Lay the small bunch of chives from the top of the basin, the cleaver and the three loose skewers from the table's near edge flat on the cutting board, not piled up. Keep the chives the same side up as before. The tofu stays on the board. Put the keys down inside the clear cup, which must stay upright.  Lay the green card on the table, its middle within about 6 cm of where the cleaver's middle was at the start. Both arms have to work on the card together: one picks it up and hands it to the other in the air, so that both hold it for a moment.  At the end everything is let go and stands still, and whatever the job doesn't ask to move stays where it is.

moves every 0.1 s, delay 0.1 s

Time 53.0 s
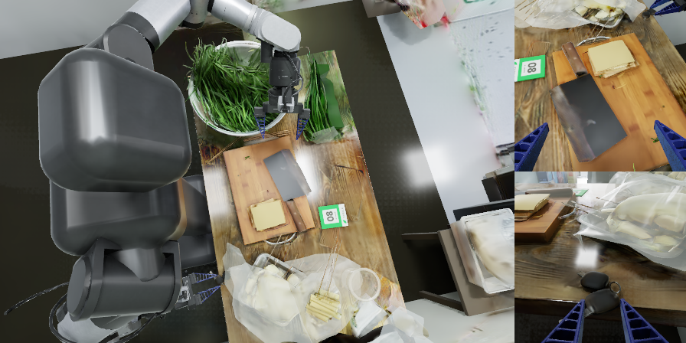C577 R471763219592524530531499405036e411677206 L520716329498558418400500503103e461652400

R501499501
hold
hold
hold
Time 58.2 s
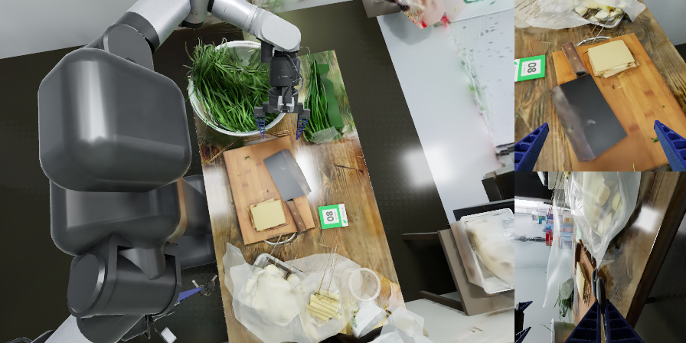C577 R459743215590531531476594475007e406655191 L520716329498558418400500503103e461652400

R502460500491499492495
R505460502491498493495
R509460502490498493495
R516463502490497493495
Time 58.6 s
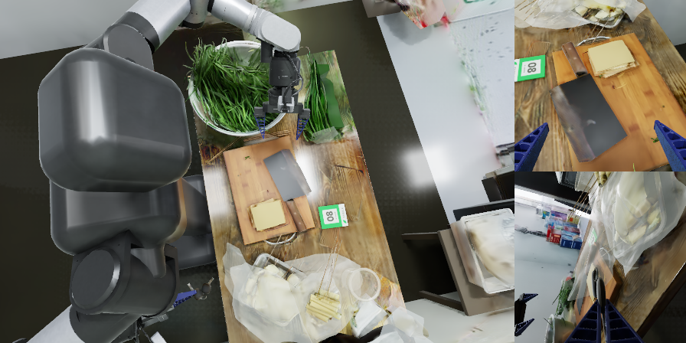C577 R459728215592527529485591461006e401642190 L520716329498558418400500503103e461652400

R522466503489496494495
R529473503490496495495
R534478504491496496495
R537484504492496497495
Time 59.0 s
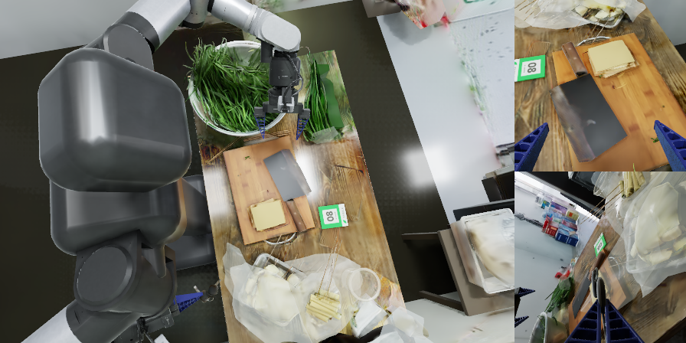C577 R468718215592527530493584446006e401631188 L520716329498558418400500503103e461652400

R538488505493496498495
R539491505494496499495
R539491505494496499495
R539492505494495499495
